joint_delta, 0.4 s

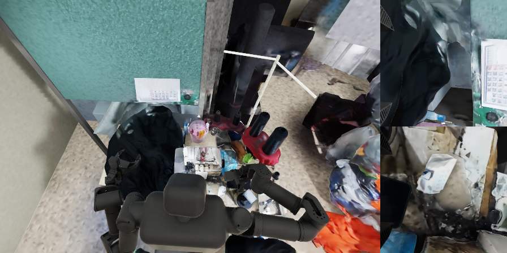R joints 89 -84 -74 -145 -7 31 70, 256 -279 36, -7 21 -97, 97 26 -2, 89. L joints 23 10 49 -159 28 61 -35, 373 343 188, 94 -24 -26, -25 -97 0, 94. Camera -129 -23 1232, 56 2 -83, 6 -100 1

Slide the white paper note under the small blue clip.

R504487499507528396536500
